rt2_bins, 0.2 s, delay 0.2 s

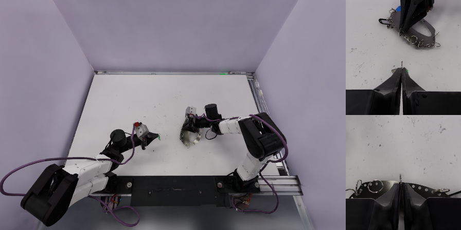R 297 -58 45, 14 90 -41, 98 -17 -3, 2. L 217 92 116, 48 -87 -15, -88 -48 2, 3. Camera -110 11 854, 52 -1 -86, -1 -100 0

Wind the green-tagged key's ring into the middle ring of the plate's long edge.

0 128 129 124 123 129 128 255 128 128 128 128 127 128 255
